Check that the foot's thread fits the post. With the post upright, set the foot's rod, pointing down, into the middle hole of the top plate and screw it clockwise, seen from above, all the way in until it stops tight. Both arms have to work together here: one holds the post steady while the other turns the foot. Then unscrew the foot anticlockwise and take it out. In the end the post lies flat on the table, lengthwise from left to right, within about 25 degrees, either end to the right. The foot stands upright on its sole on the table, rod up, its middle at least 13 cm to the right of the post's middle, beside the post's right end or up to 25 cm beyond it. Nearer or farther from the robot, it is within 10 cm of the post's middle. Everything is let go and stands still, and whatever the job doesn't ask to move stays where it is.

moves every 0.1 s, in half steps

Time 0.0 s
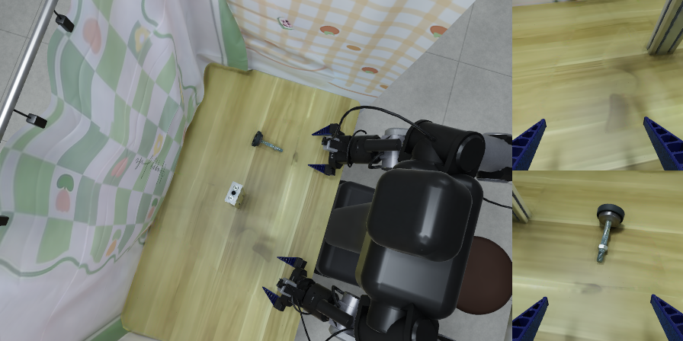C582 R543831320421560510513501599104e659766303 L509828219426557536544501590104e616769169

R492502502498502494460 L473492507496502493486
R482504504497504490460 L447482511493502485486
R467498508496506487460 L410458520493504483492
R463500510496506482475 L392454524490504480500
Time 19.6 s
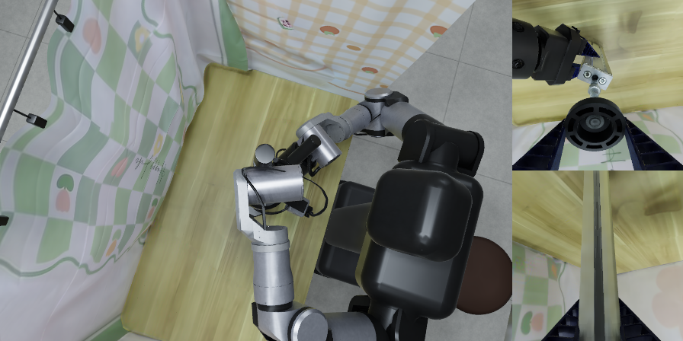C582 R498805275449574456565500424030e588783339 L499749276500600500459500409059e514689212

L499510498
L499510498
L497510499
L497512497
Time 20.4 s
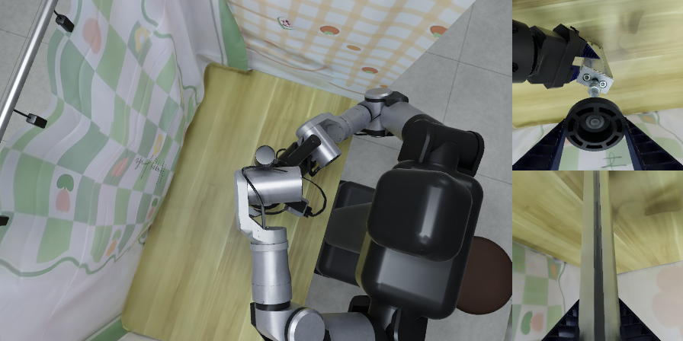C582 R498805275449574456565500424030e588783339 L499753276500600500459500409059e513690212

L499508498
L497510499
L499510498
L499510498
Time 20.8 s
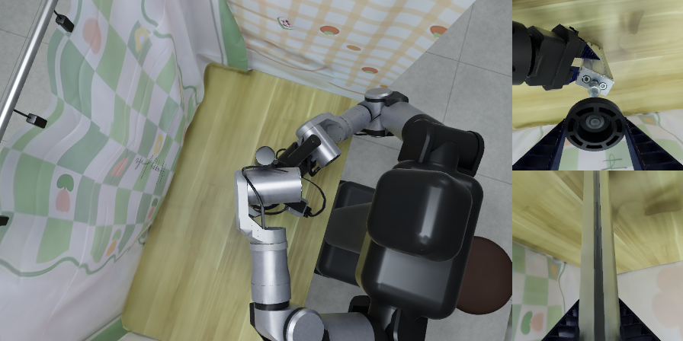C582 R498805275449574456565500424030e588783339 L499755276500600500459500409059e512691212

L499510498
L499510498
L499510498
L497508499
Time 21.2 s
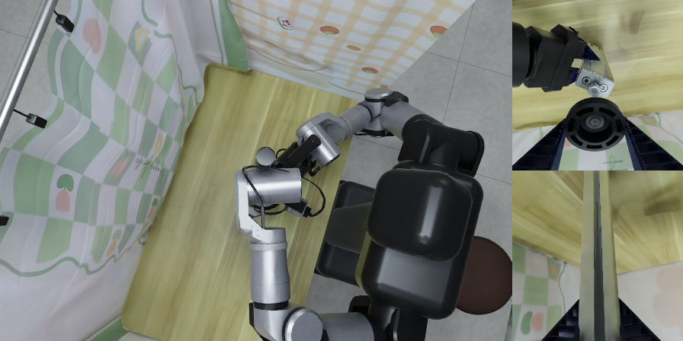C582 R498805275449574456565500424030e588783339 L499756276500600500459500409059e512691211

L497508499
L499510498
L499510498
L499510498
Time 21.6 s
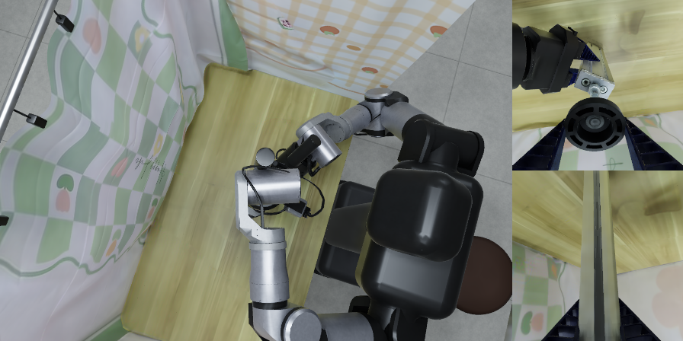C582 R498805275449574456565500424030e588783339 L499758276500600500459500409059e512692211

L499510498
L499510498
L500500500
L500500500
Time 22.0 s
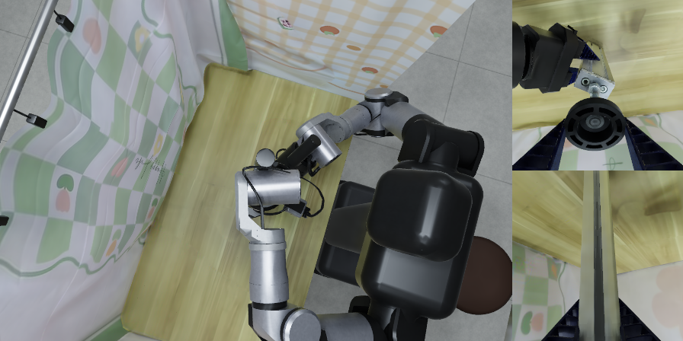C582 R498805275449574456565500424030e588783339 L498758276499600500460500408059e512692211

hold
hold
hold
L502502499500516500490
L502504499499532498490
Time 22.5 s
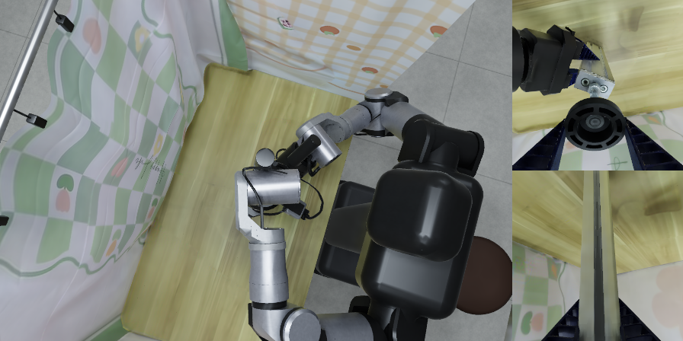C582 R498805275449574456565500424030e588783339 L498758276499600500452500412059e511693211

L502504499499560498490
L499504498499580498490
L501502497501586497490
L501502497499586498490e484530497
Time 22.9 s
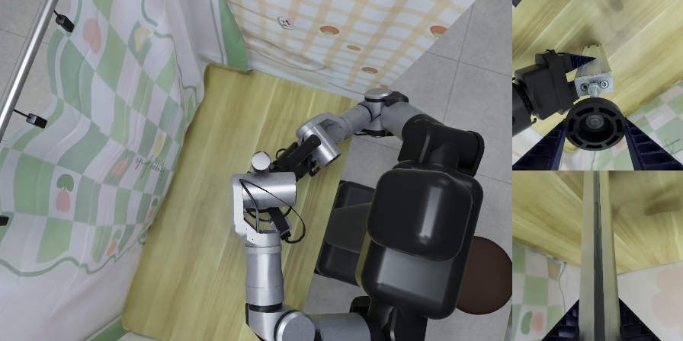C582 R498805275449574456565500424030e588783339 L498758276500600500411500454059e509696210

L502500499500586500490e485528500
L500502500502586499490
L500504500502584499490
L500506500500584500490
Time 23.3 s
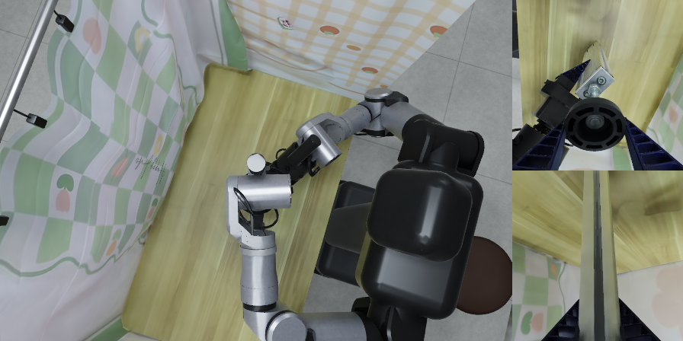C582 R498805275449574456565500424030e588783339 L499759276500600500402500518059e507700210

L500508500500586500490
L500506500499586498490
L500504500497586499490
L499508498498584501490
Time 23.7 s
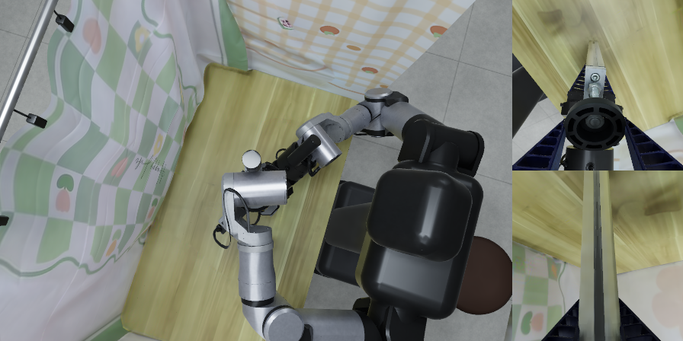C582 R498805275449574456565500424030e588783339 L499759276500600500434500575059e507702213

L499506498500584500490e504496507
L497502499499586498490e505490509
L497500499498586501490
L497500499498584501490
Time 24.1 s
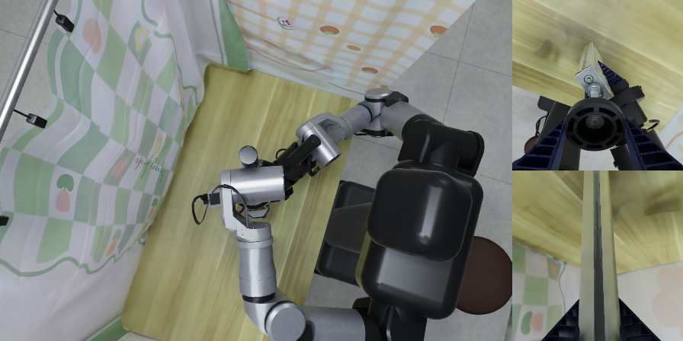C582 R498805275449574456565500424030e588783339 L499759276500600500493500600059e508702215

L500498500500586500490
L500502500500586500490
L500502500500586500490e504492507
L500502500500586500490e506488506
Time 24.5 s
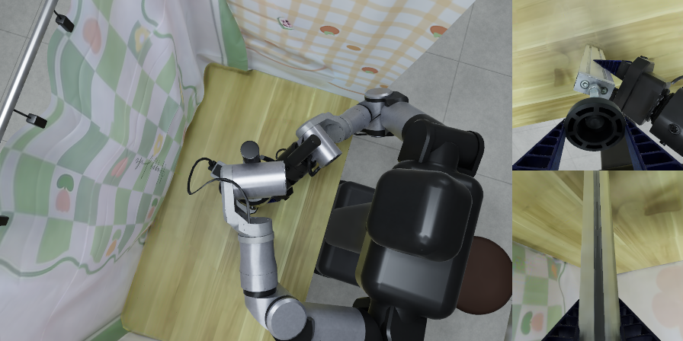C582 R498805275449574456565500424030e588783339 L499759276500600500556500583059e508702217

L500502500500586500490
L500500500500586500490
L500500500498586501490
L500500500500586500490
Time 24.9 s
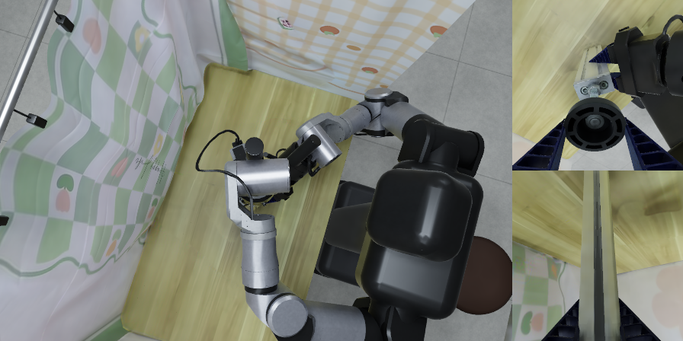C582 R498805275449574456565500424030e588783339 L499759276500600500595500532059e509702218

L499500498500586500490e503490497
L499500498500586500490e504486492
L499502498499586503490
L499502498501586502490
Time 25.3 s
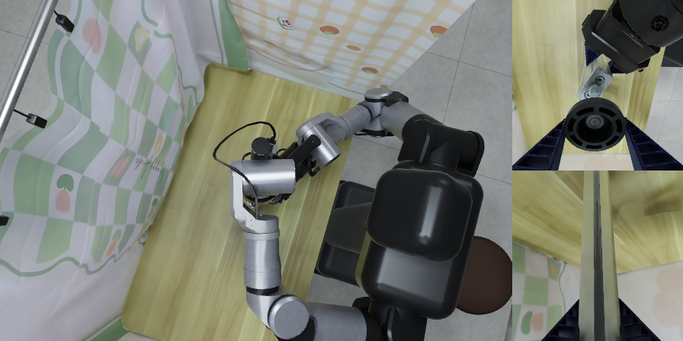C582 R498805275449574456565500424030e588783339 L499759276500600500594500467059e509701217

L499502498500586500490
L499500498500586500490
L500500500500550500490
L498502501500510500490e503492497
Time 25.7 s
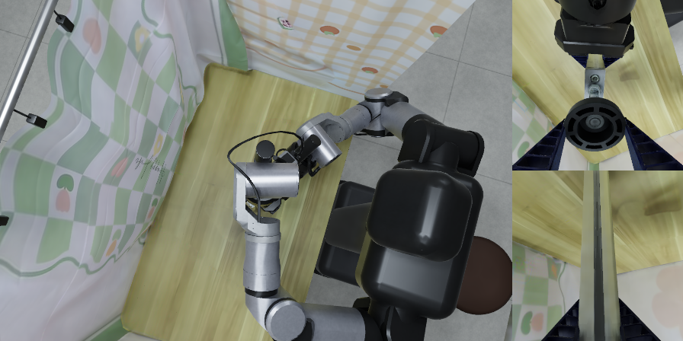C582 R498805275449574456565500424030e588783339 L499759276500600500570500428059e508702216

Le503490497
L497500499
L500500500
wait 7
L500500500500464500490
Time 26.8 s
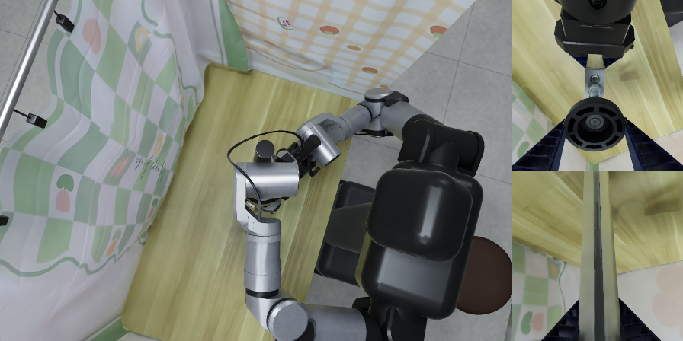C582 R498805275449574456565500424030e588783339 L499759276500600500574500432059e509701216

L500496500500426500490
L500494500500416500490
L500490500500418500490
L500492500500416500490
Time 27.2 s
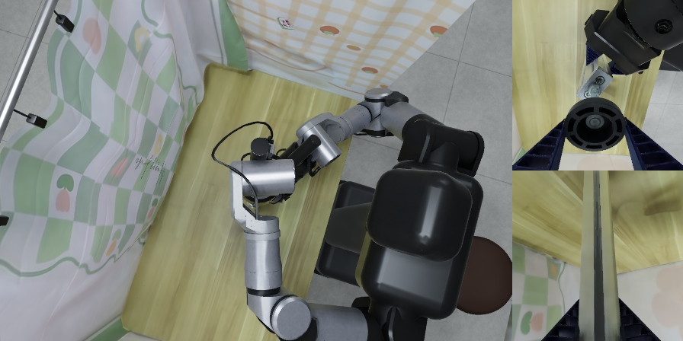C582 R498805275449574456565500424030e588783339 L499759276500600500599500488059e509699217

L500494500500416500490
L501496502500418500490
L501496502500416500490
L500498500500416500490
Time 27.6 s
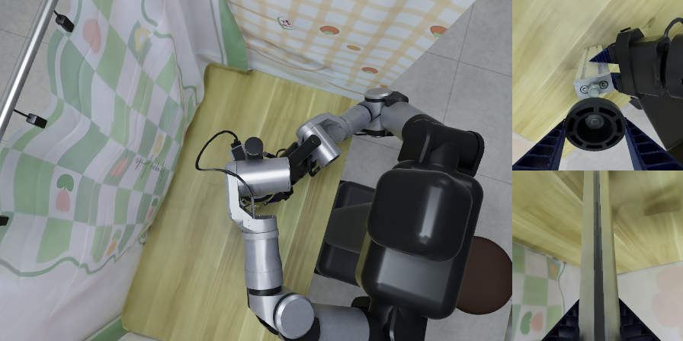C582 R498805275449574456565500424030e588783339 L499759276500600500587500550059e510697217

L500498500500416500490
L500496500500416500490
L500494500500416500490
L500492500500418500490
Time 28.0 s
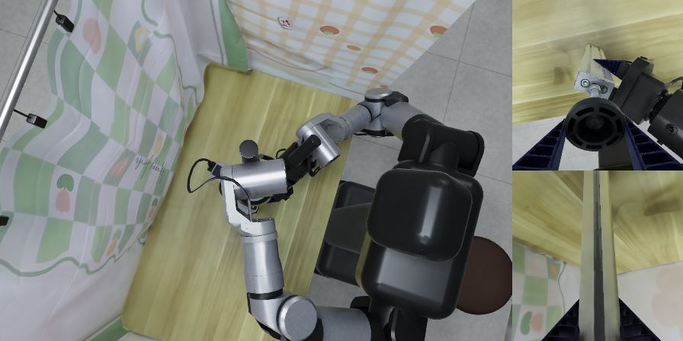C582 R498805275449574456565500424030e588783339 L499758276500600500540500592059e511695216

L500490500500418500490
L500492500502416499490
L500492500500416500490e496502489
L503494501500418500490e495506491
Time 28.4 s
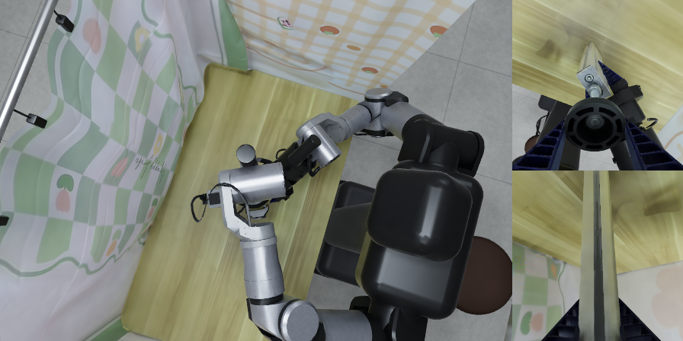C582 R498805275449574456565500424030e588783339 L499757276500600500477500597059e511694214

L503492501500418500490
L502494499500416500490
L502494499500416500490
L502496499500454500490e495504491
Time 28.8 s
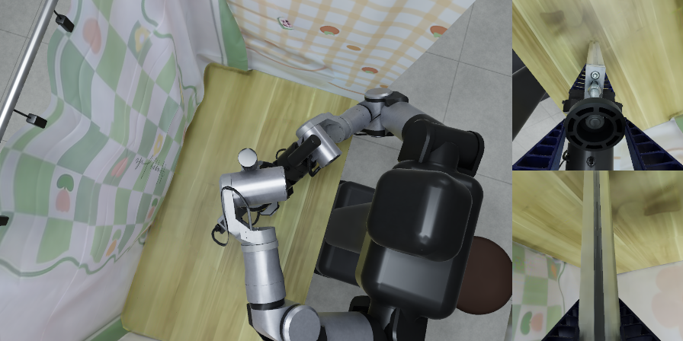C582 R498805275449574456565500424030e588783339 L499756276500600500427500568059e511693212

L500496500501492502490e495510497
L504498501
L503498501
L500500500
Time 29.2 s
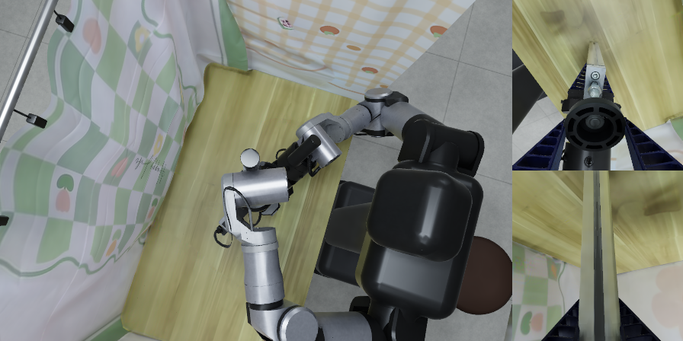C582 R498805275449574456565500424030e588783339 L499756276500600500426500567059e511694212

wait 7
L500496500
L500492500
L500488500
L500486500
L501486502
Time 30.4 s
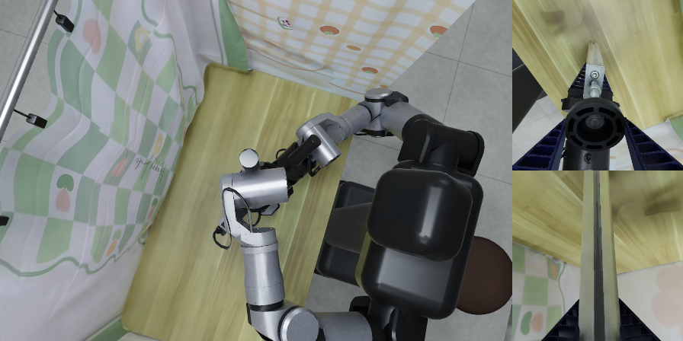C582 R498805275449574456565500424030e588783339 L498754276500600500426500567059e511693212

L503488501
L503488501
L502488499
L503488501
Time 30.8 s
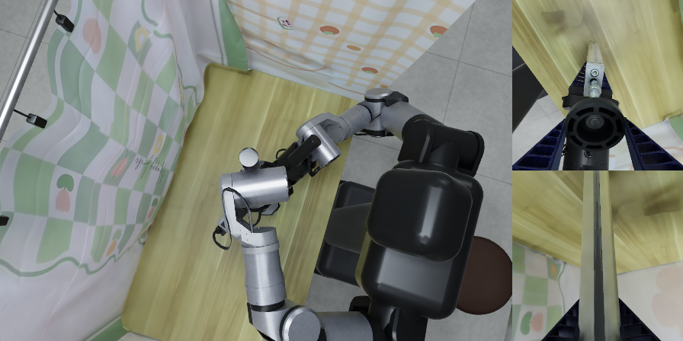C582 R498805275449574456565500424030e588783339 L498752276500600500426500567059e512693212

L501488502e498504507
L501486502e498506507
L502490499
L502494499
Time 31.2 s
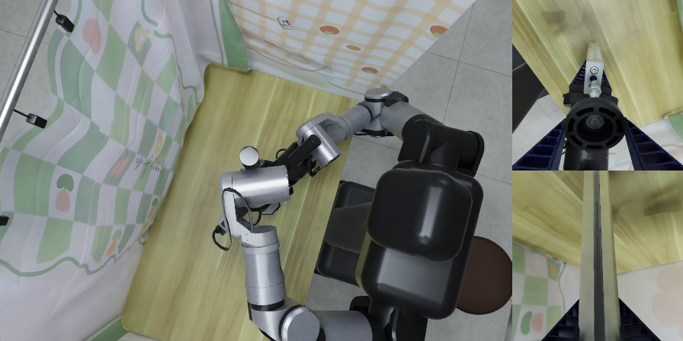C582 R498805275449574456565500424030e588783339 L499750276499600500426500567059e511693213

hold
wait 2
R500500500500500500536
R500500500500500500536
R500500500500500500530
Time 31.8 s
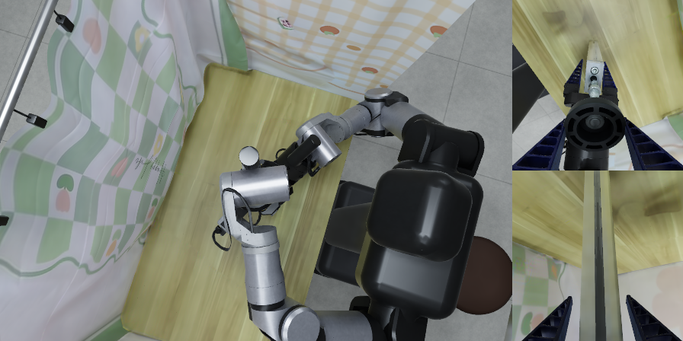C582 R498805275449574456565500424060e588783339 L499750276500600500426500567059e511693213

R502500499500500500510
hold
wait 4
R514478512
R529458525
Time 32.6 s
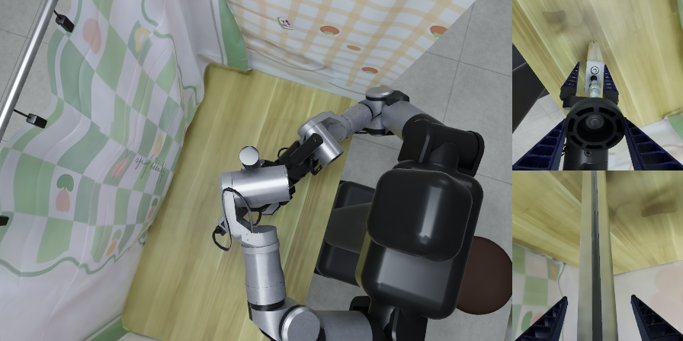C582 R500803277450574456565499424065e590782341 L499750276500600500426500567059e512693213

R535430539493498511500
R543416543485496517500
R532420542474494529500
R517428534466492538500
